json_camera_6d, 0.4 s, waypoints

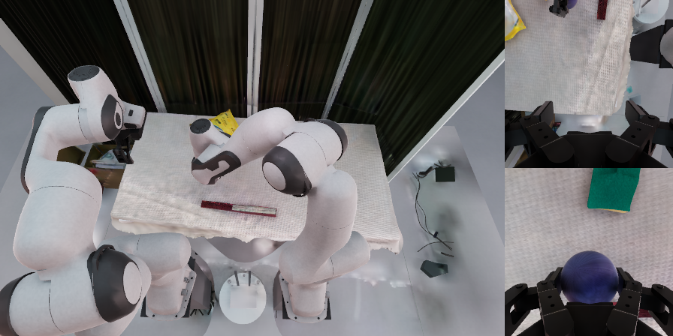R -174 25 1229, -2 49 87, 97 24 -11, 58. L -391 -59 960, -1 49 87, -1 87 -49, 85. Camera 1165, 1 -49 -87
{"right": {"position": [-0.174, 0.025, 1.229], "rotation": [0.261, -0.837, 0.481, 0.965, 0.236, -0.113], "gripper": 0.058}, "left": {"position": [-0.391, -0.059, 0.960], "rotation": [1.000, 0.011, 0.001, -0.009, 0.869, -0.494], "gripper": 0.085}}

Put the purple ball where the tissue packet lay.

{"right": {"position": [-0.210, 0.025, 1.247], "rotation": [0.271, -0.835, 0.480, 0.963, 0.243, -0.120], "gripper": 0.018}, "left": {"position": [-0.391, -0.059, 0.960], "rotation": [1.000, 0.015, 0.001, -0.012, 0.875, -0.484], "gripper": 0.085}}
